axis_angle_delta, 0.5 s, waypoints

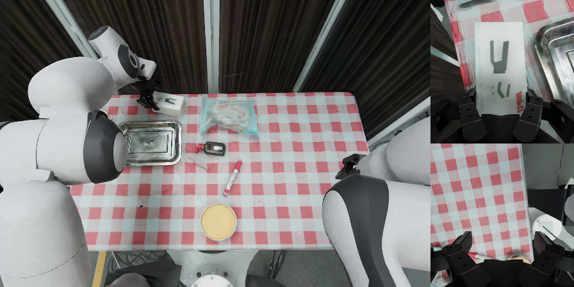R 327 -250 317, -1 -2 -100, -100 1 1, 85. L 676 317 40, -5 -35 -93, -99 13 1, 56. Camera 182 8 884, 38 7 -92, 15 -99 -1

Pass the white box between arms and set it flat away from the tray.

right position: 1.3 2.3 -1.2; rotation: 0.98 -0.02 -0.21 2.1
left position: -3.6 -4.5 7.8; rotation: 0.62 -0.24 0.75 1.7; gripper: 1.6
